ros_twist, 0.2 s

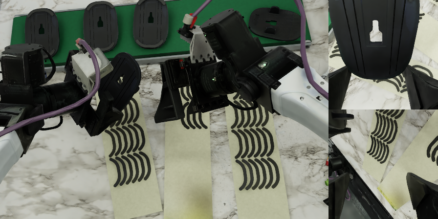R 292 53 153, 10 75 -66, 44 -63 -64, 87. L 320 195 140, 48 -66 -57, -79 -61 4, 80. Camera 4 0 852, 38 10 -92, 4 -99 -9

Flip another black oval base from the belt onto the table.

right_twist: {linear: {x: -0.060, y: 0.020, z: -0.025}, angular: {x: -0.17, y: -0.54, z: 0.41}}
right_gripper: {position: 0.087}
left_twist: {linear: {x: -0.034, y: 0.032, z: -0.015}, angular: {x: 0.11, y: 0.39, z: 0.39}}
left_gripper: {position: 0.061}
